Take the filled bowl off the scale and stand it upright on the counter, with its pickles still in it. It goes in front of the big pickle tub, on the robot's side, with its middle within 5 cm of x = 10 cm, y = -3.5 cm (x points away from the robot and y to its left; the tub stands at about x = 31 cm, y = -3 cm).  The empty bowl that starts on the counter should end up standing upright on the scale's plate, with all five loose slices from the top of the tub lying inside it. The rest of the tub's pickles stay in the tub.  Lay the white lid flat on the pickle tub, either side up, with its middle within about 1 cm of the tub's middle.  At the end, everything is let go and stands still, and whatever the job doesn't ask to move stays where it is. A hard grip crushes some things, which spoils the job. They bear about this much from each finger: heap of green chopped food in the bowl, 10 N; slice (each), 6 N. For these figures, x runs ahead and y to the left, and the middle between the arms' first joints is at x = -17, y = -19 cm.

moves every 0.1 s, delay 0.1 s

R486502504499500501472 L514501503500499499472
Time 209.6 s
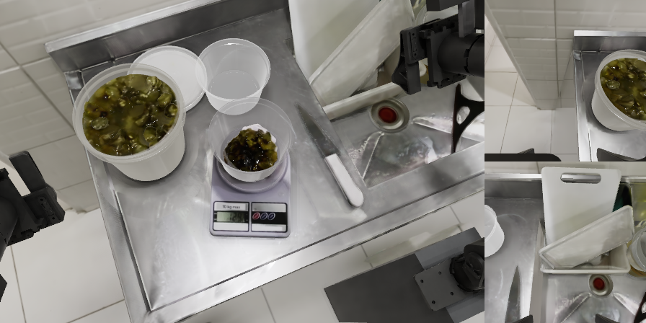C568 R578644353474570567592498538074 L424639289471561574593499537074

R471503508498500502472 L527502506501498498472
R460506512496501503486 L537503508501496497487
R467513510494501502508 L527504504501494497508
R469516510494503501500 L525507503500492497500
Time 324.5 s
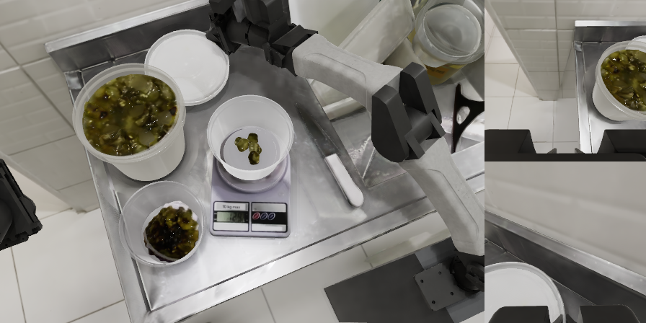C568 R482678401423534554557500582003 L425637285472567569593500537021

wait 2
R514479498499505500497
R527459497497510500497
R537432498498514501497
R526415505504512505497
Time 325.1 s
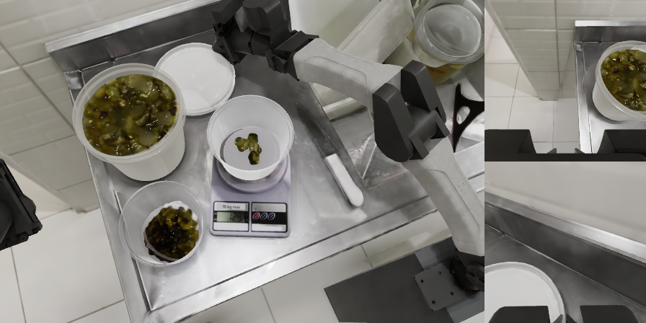C568 R487685397427544552559503580003 L425637285472567569593500537021

R513413510508509509497
R521414509506511507497
R532424505502513504497
R539419504501516504497
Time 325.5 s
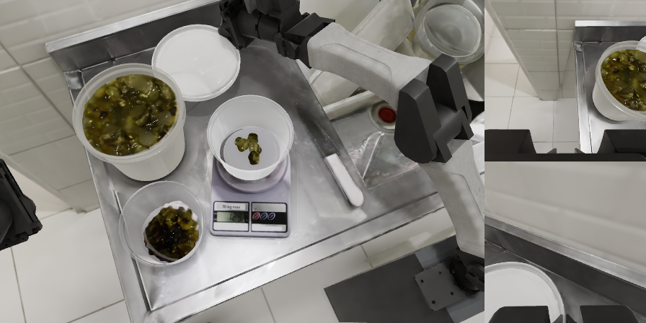C568 R491669397430542558565502576003 L425637285472567569593500537021

R531425508504513506497
R525425509506511508497
R520434507506509507497
R516437505506507508497
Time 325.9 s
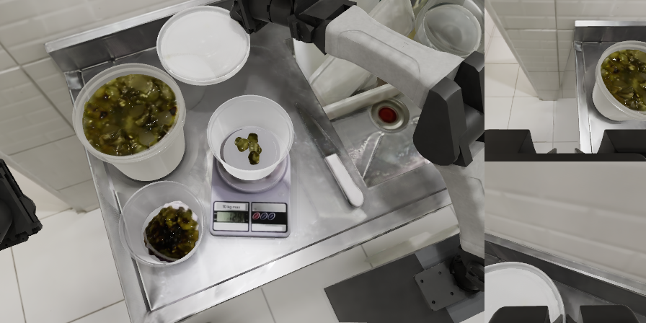C568 R497656397436542564571503570003 L425637285472567569593500537021

R513431506508505509497
R507424501509505510497
R507426501509505510497
R503423497510505511497
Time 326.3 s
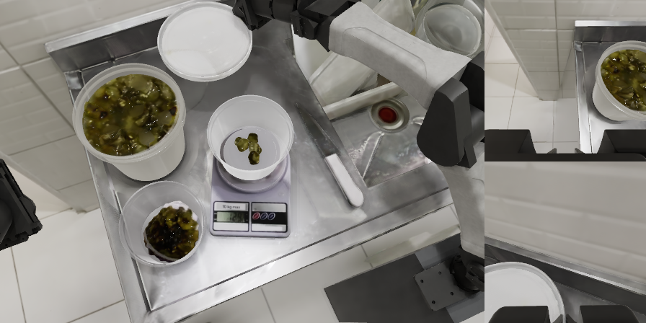C568 R498653397437542566573503568003 L425637285472567569593500537021

R494431486509505509497
R485439474507505508497
R480446468506504507497
R478453464505504506497
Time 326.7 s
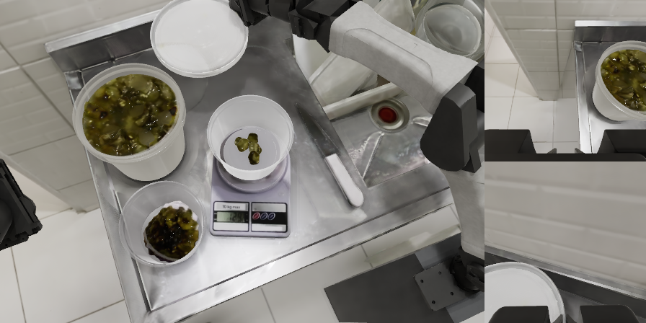C568 R495647394439538569575502566003 L425637285472567569593500537021

R482461465503505505497
R475467457501502505497
R466473447499500506497
R456476438497496507497
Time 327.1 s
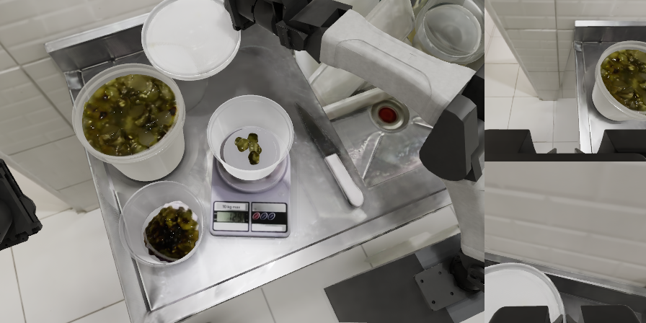C568 R495644391449537578582495557003 L425637285472567569593500537021

R456476441496492508497
R457474446496489510497
R453473444496487511497
R455473448496486511497
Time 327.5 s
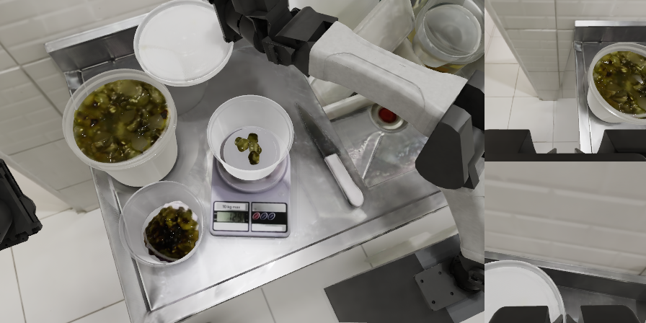C568 R493645387457538582587492549003 L425637285472567569593500537021

R455472450497485511497
R453470451497483512497
R453471451497482512497
R453471451497482512497
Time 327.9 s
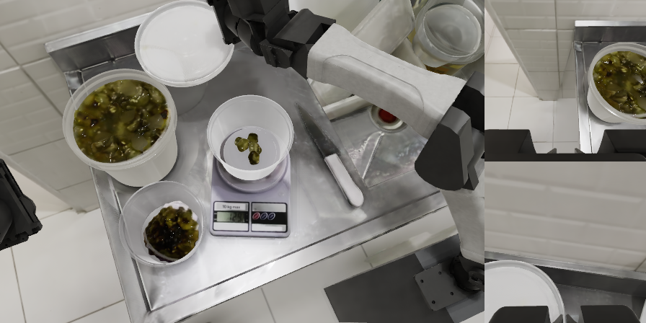C568 R494646386460539583588491547003 L425637285472567569593500537021

R453471451496482512497
R453471451496482512497
R453471452497482513497
R452472452497482513497
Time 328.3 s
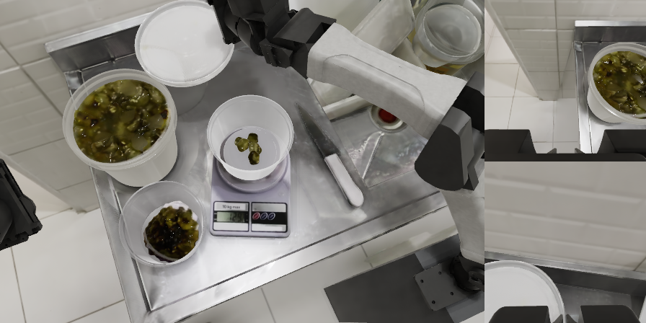C568 R494645386460539583588491547003 L425637285472567569593500537021

R453473452497482512497
R453473452496482512497
R453473452496482512497
R453473452497482512497
R500500500500500500497
R500500500
